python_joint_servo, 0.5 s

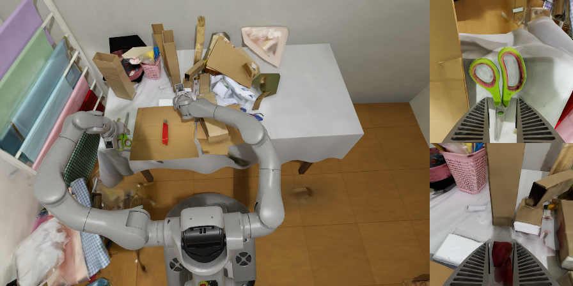R joints 60 -8 -114 -72 146 -19 -45, 748 100 37, 71 17 -68, 23 -97 0, 42. L joints -102 66 151 -94 39 -59 -33, 553 404 20, 40 0 -92, -2 100 0, 49. Camera -147 -30 1165, 47 -3 -88, -8 -100 -1
right.servo_j([1.054, -0.141, -1.987, -1.257, 2.541, -0.334, -0.788])
right.gripper.move(0.042)
left.servo_j([-1.782, 1.159, 2.643, -1.645, 0.689, -1.034, -0.574])
left.gripper.move(0.049)

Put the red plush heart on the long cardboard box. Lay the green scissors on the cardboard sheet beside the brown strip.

right.servo_j([1.051, -0.141, -1.992, -1.263, 2.541, -0.326, -0.784])
left.servo_j([-1.790, 1.156, 2.659, -1.657, 0.699, -1.017, -0.564])
left.gripper.move(0.050)
